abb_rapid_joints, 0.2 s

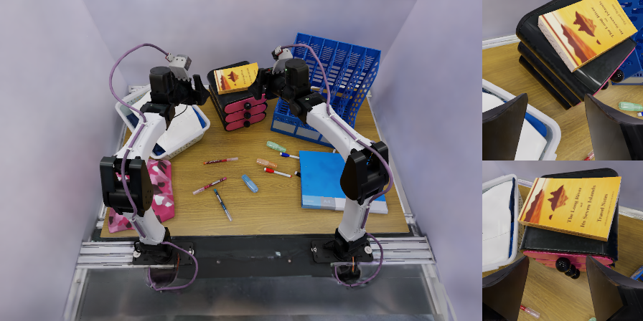R joints 24 110 98 -5 -11 13, 511 -28 272, 78 56 -29, 50 -83 -26, 65. L joints -6 100 83 -3 23 -7, 512 181 247, 82 -48 -32, -42 -88 24, 65. Camera -164 42 953, 48 -1 -87, -1 -100 0
T_ROB_R: MoveAbsJ [24.2,109.7,98.3,-5.4,-10.8,12.5], vmax, fine, tool0;
T_ROB_R: g_MoveTo 64.6;
T_ROB_L: MoveAbsJ [-6.1,100.1,83.1,-3.1,22.8,-7.0], vmax, fine, tool0;
T_ROB_L: g_MoveTo 64.9;

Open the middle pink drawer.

T_ROB_R: MoveAbsJ [31.7,103.1,74.1,10.6,6.1,7.2], vmax, fine, tool0;
T_ROB_R: g_MoveTo 52.3;
T_ROB_L: MoveAbsJ [-2.9,96.1,77.1,-20.1,46.0,24.8], vmax, fine, tool0;
T_ROB_L: g_MoveTo 45.1;
